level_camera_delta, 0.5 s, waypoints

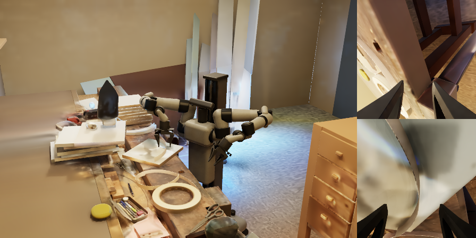R -77 796 1759, 0 96 -27, 100 -2 -8, 60. L 173 811 1586, -60 75 -27, 79 61 -5, 34. Base. Camera 913, 0 34 94, 100 0 0

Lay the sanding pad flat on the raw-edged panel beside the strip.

R458467548502512500517 L499499500500500500499 B500500500
